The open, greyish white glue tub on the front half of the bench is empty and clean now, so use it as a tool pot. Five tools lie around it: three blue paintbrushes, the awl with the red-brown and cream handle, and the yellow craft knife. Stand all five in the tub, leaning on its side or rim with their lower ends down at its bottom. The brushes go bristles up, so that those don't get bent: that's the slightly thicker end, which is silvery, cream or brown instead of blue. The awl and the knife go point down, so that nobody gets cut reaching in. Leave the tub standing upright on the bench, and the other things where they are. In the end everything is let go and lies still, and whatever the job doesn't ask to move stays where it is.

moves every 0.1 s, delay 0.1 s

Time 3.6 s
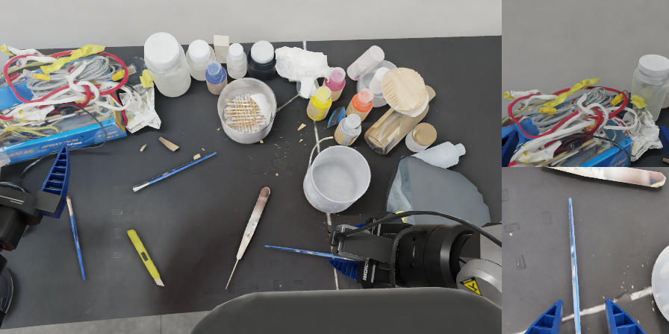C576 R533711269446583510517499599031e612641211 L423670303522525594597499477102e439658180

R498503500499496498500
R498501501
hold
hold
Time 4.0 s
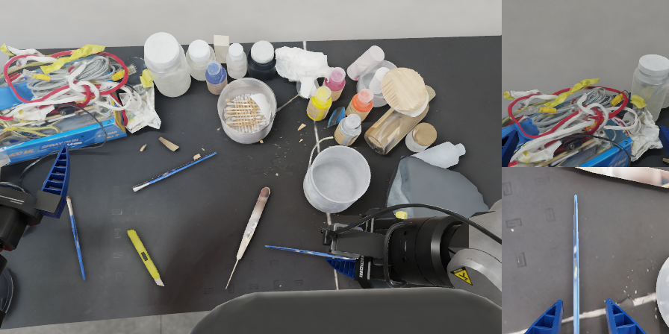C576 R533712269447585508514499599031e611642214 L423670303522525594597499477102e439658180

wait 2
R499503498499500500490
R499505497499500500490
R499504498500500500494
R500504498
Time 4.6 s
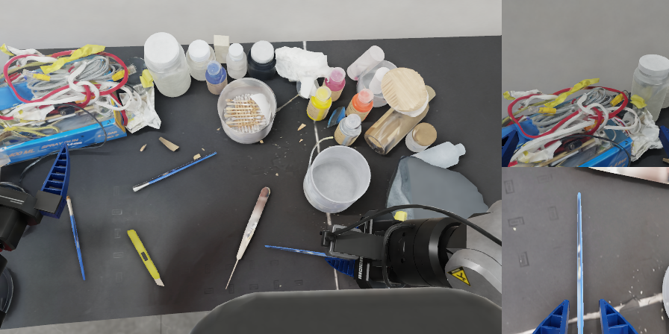C576 R532713268447585507514500599021e611642214 L423670303522525594597499477102e439658180

R499505497
R499504497
R499505498499501500500
R500506499
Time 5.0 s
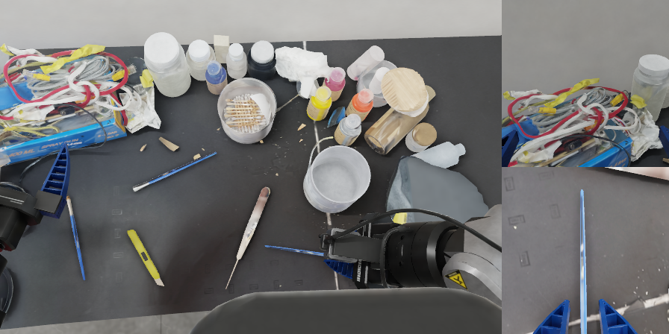C576 R532715267447585507514500599021e610643213 L423670303522525594597499477102e439658180

R500505499
R500504499
R500504499
R500505499
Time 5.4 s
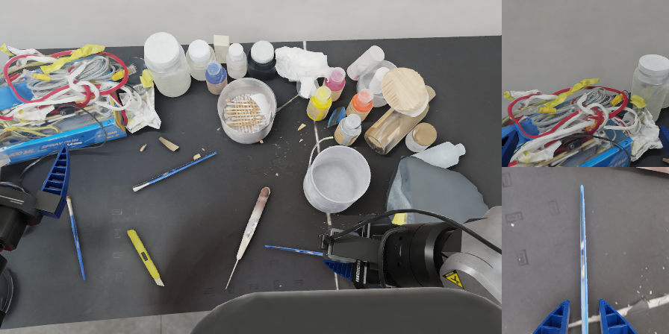C576 R532717267447585507514500599021e610643213 L423670303522525594597499477102e439658180

R500505500
R500505500
R500505500
R500505500
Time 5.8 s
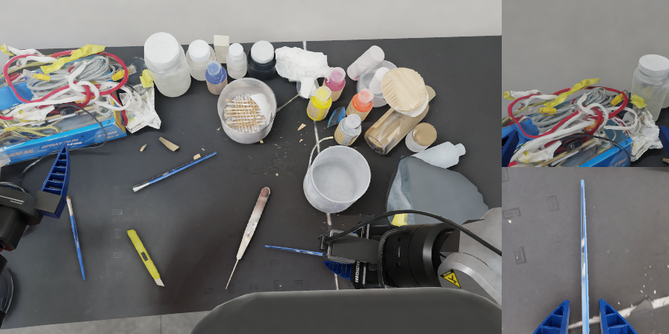C576 R532719267447585507514501599021e609644213 L423670303522525594597499477102e439658180

R500505500
R499504500
R499504500
R500505500
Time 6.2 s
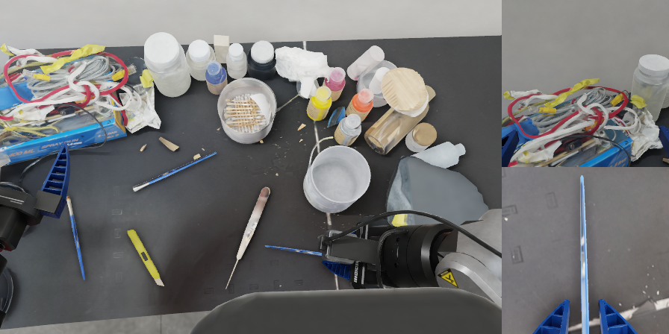C576 R532720267447585507514500599021e609644212 L423670303522525594597499477102e439658180

R501507499
R500500500500500500500
R500500500
R501500500
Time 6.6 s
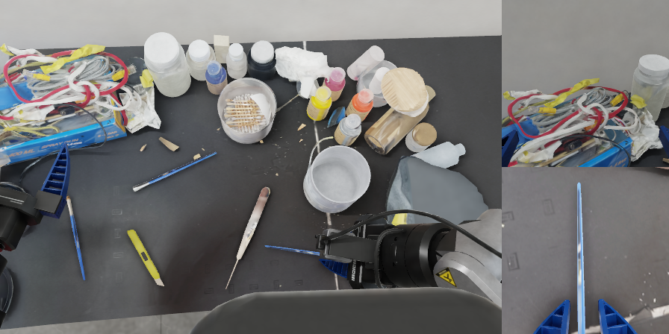C576 R531720268446584508514500599020e608645213 L423670303522525594597499477102e439658180

hold
R501500499500500500480
R501501499500500500480
R503487500500493498491
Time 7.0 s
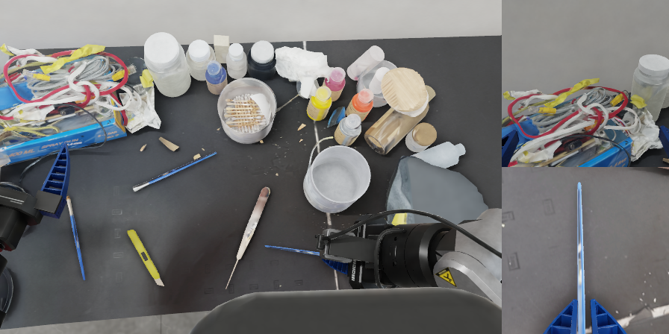C576 R531720268446584508514500599004e609644215 L423670303522525594597499477102e439658180

R504473501499487496500
R504467508502483496500
R505470510503481496500
R505472511505480496497e514479540
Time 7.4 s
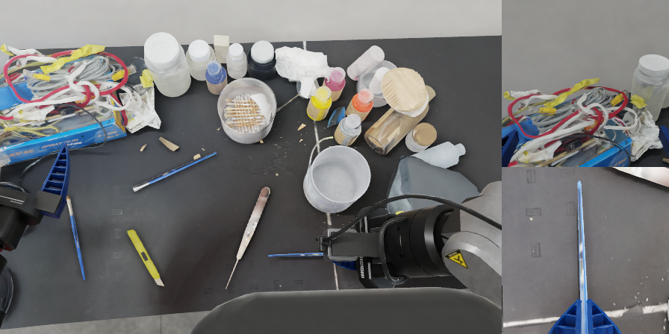C576 R533710268451587495492501600004e612640224 L423670303522525594597499477102e439658180

R504472512506480497497e514474540
R505474510507480498497
R505475510508480499497
R504476510509481499497e509474523
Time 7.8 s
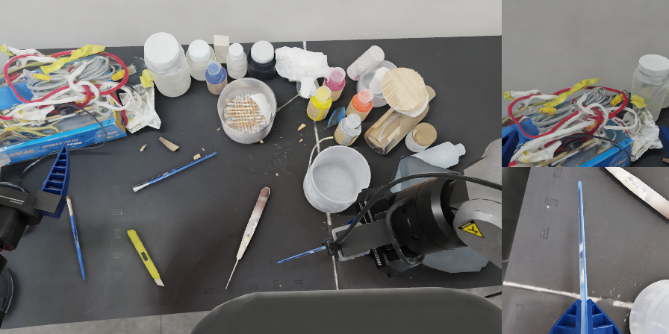C576 R535699271455589490464492593004e616631237 L423670303522525594597499477102e439658180

R503476512510482500497e510470522
R503477510510482500497
R503477509511483500497
R502477509512483500497
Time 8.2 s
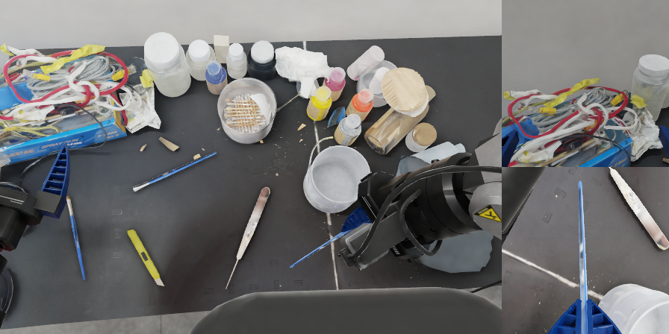C576 R536690275457590491442480579004e619622243 L423670303522525594597499477102e439658180

R502478509512484501497e508474507
R500486506507491501497e506480505
R501496502502497499497
R499499498
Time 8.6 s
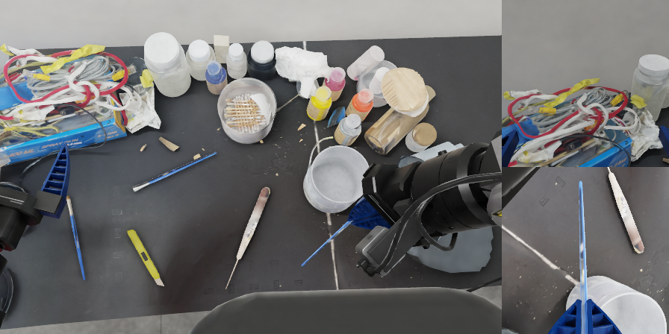C576 R536685278458590495431472567004e621616245 L423670303522525594597499477102e439658180

hold
hold
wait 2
R499494505506495500497
R498489511512490499497
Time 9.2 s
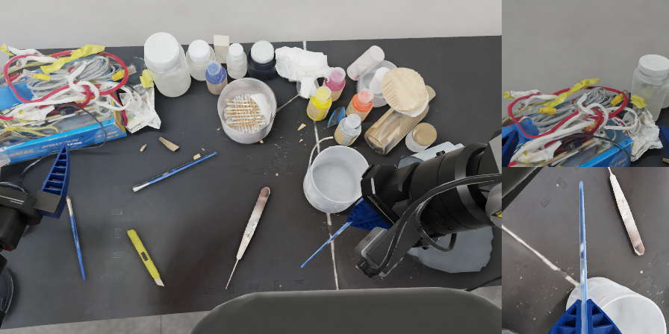C576 R536684278458591495430471565004e621616245 L423670303522525594597499477102e439657179

R498485514515488498497 Le485491492
R498484514516488498497 Le480488490
R498484513516487498497e504483501 L501503498
R498484512515487498497e504483500
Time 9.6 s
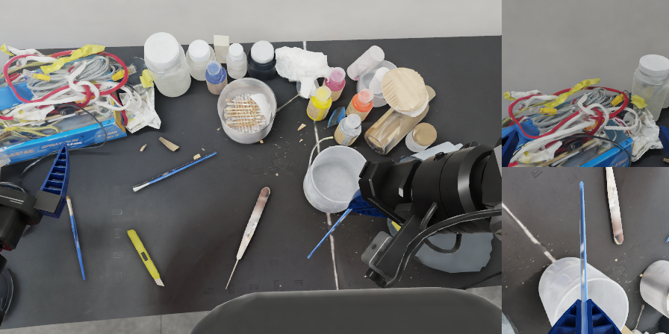C576 R536679283460591507420461546004e622613246 L423670303522525594597499477102e435655177

R500485511514487498497 Le482489493
R499485510514487498497 Le478487491
R500485511514488498497 L502502499
R499485511514487498497 L501500500
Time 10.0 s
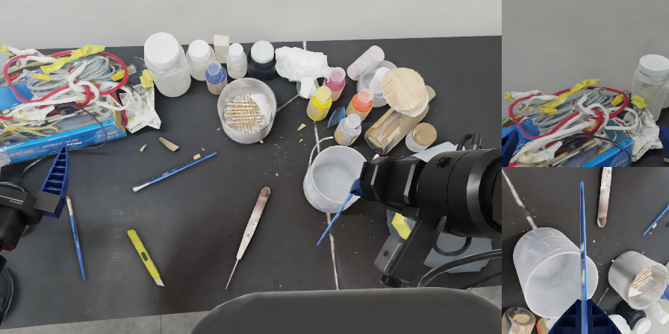C576 R535672288459589519412456518004e623606245 L423670303522525594597499477102e431653175

R500487512514487498497
R499488513514487498497 Le485490495
R499490514514487498497 Le485490495
R499491515514487498497
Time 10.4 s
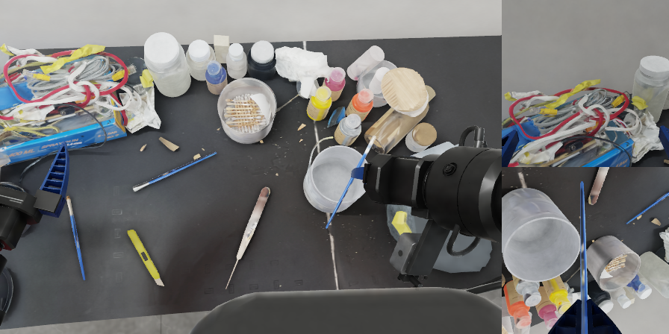C576 R534667293456585529410457491004e625602242 L423670303522525594597499477102e429651175

R499494515513488497497
R499496515513488497497
R498497515513487498497
R499500514513487498497 Le492494498
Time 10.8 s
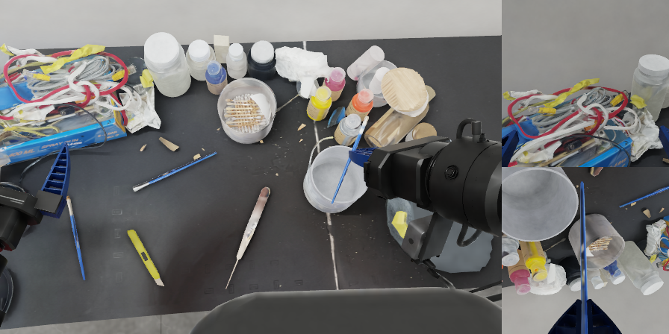C576 R533665299452580537413464466004e626600240 L424670303522525594597499477102e428650174

R499500514513488498497 Le492494498
R499500512513488498497
R499500512513488498497
R499500511513488498497
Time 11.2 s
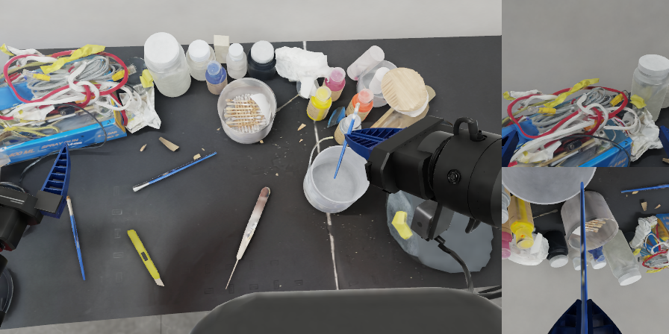C576 R532664305446573543421476443004e626600238 L424670303522525594597499477102e426649174

R499502508511490499497 L510511499498503501460
R499504505509492499497 L522521497497507503460
R499505503508492498497 L527527496496509504460
R499504502505495499497 L517516498497505502461
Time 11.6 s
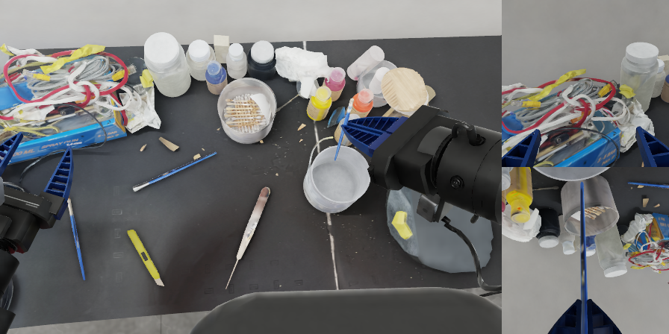C576 R530664307441567546430487430004e627600237 L430677302529529591595502470057e426650174

R500512501 L517516499497505502473
R500519500502499500497 L523521498497507503489
R500523499502498500497 L528526497497509503500
R500516499 L518517498498506502500
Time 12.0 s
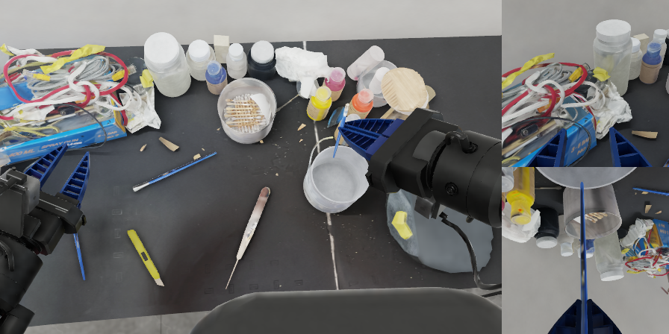C576 R530669307440565547432490428004e627604236 L437683301534534588593503463031e426651176

R501517499 L517517499497505502500
R501521498 L521523499496507503500
R501525496 L525525498496509503500
R501526496 L523526498496511504500
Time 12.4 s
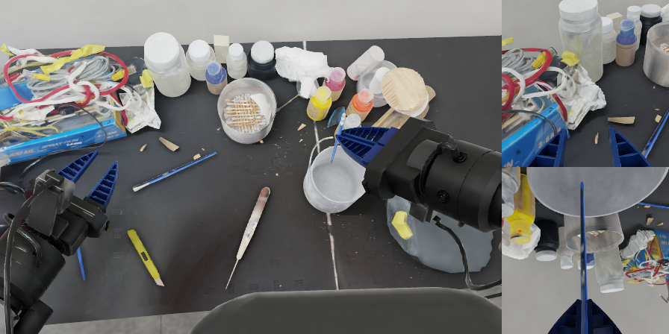C576 R531677307440565546432490427004e626611235 L447693301542540582588504453031e424653180

R501528496 L523528499495512505500
R501526496 L519527500494513506500
R500522497 L517523500494513505500
R500518498 L511519501494513505500
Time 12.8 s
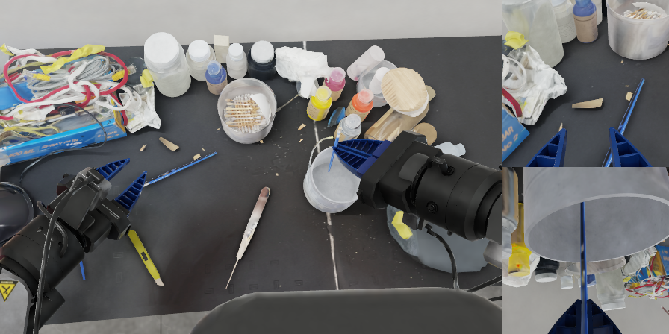C576 R531687305440565546432490427004e624617233 L455704300552549569578506437031e420655187

R501516498 L509517501494513506500
R501509498500500500514 L506513503495512506500
R500504499500500500514 L505511502495513505500
R507490494499500499511 L503510502494513506500
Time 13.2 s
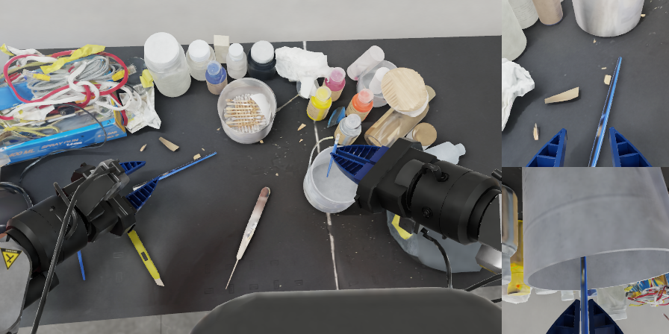C576 R531691305440565546432490427015e624617232 L458710300560559554565504424031e413655198

R515480488498500498500 L502509502494513506500
R517473488496500494500 L502508502495512505500
R513475489495500492500 L501507502496509504500
R509476494496499493500 L501505502497508504500
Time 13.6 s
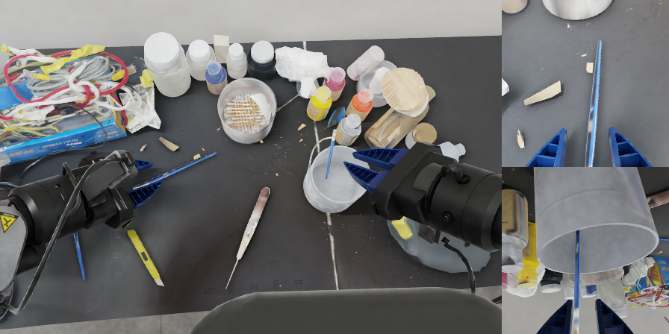C576 R537684300444571543431489428017e627608232 L459713300563566540553502415031e409654207

R505487497498499496500 L501503502499505502500
R504488500499499496500 L500502502500503501500
R503488498497500496500 L500504500499502501500
R503487499498499496500 L500503501499502502500
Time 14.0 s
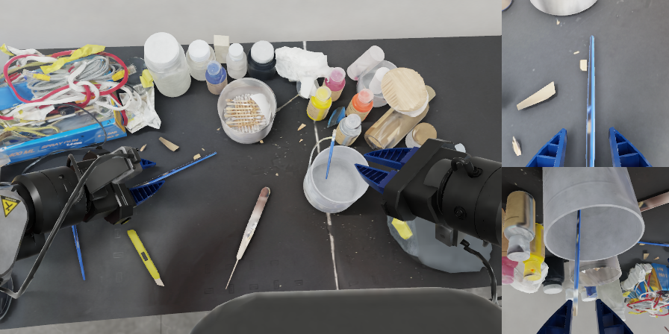C576 R539678298450577538431490429017e627598235 L460715300564569534546501411031e408654212

R502489499499499497500 L499503501
R502491500499500498500 L499502501499502501500
R501492500499500498500 L499502500
R502493500 L499501502
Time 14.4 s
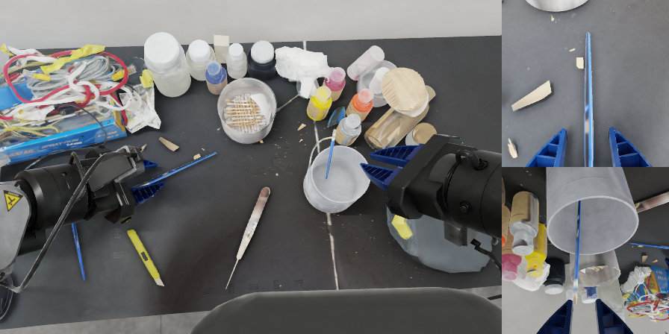C576 R540675297452580537430491429017e627593236 L460715300564570532545500411031e408654214

R501493500500499498500 L499502501499501501500
R501494500499500498500 L500502501
R500494501
R500496501 L499501500
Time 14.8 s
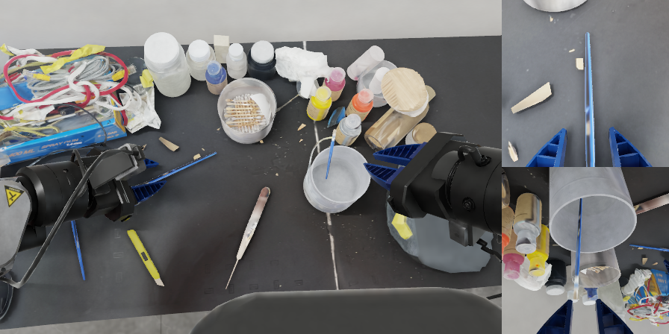C576 R541672297454581535430491429017e627591236 L460716300564570531544500410031e408654215

hold
hold
hold
R514499505497499496500
R529500510493500492500
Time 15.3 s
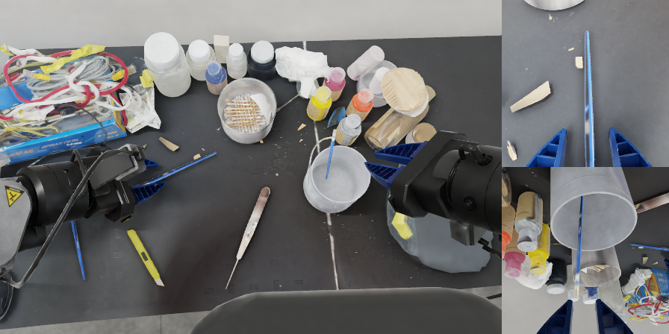C576 R542672297455583533431491428017e627590237 L460716300564571531543500410031e407654215

R531500515495501491500
R529499515495501492500
R532500514494500491500
R528499514495501493500
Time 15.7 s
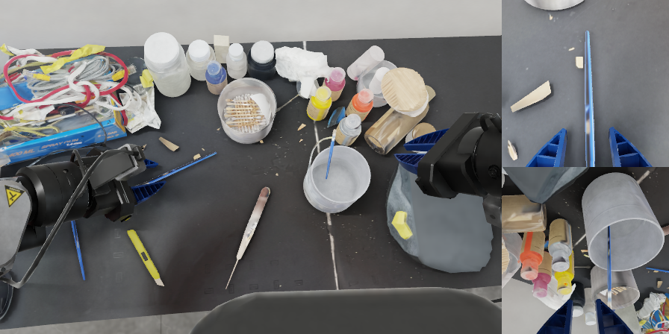C576 R553672301465590526430493429017e626588239 L460716300564571531543500410031e407654215

R527499514495501493500
R529499513494500492500
R526498513495501493500
R514499509498501497500
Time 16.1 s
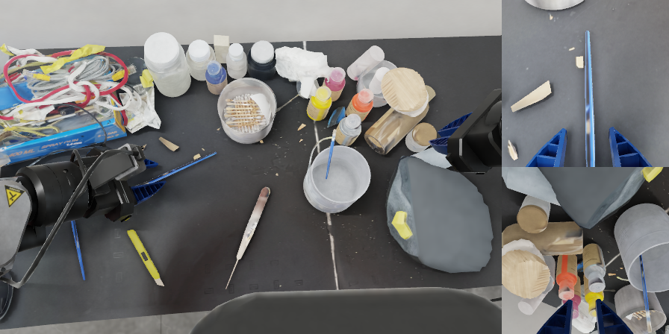C576 R565672306476595518429496430017e625590242 L460716300564571531544500410031e407654215

R511501506498500497500
R514501504497500496500
R513500506497500497500
R511501505497500498500
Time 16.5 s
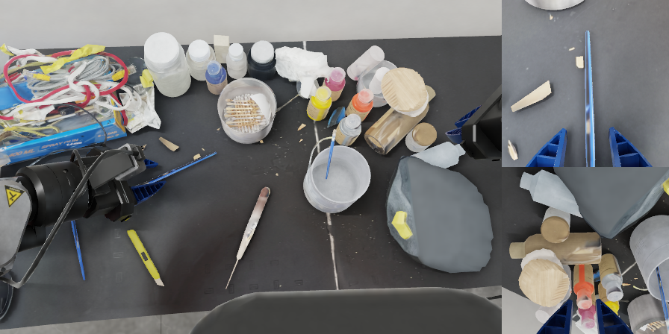C576 R571672309482597515429497430017e624592245 L460716300564571531544500410031e407654215

R509501504498500498500
R507501503498500498500
R507501502
R507501502499501498500
